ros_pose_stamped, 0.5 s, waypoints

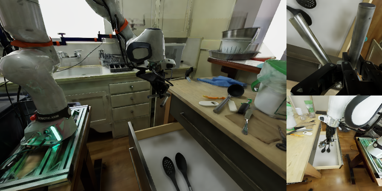R 532 20 19, 21 8 -98, -38 93 -1, 17. Camera 278 -541 317, 24 86 -44, 97 -25 2
pose: {position: {x: 0.5316, y: 0.0195, z: 0.0187}, orientation: {x: -0.193, y: 0.975, z: 0.018, w: 0.110}}
gripper: {position: 0.0169}

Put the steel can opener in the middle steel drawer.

pose: {position: {x: 0.5357, y: 0.0229, z: -0.2133}, orientation: {x: -0.178, y: 0.977, z: 0.015, w: 0.121}}
gripper: {position: 0.0002}
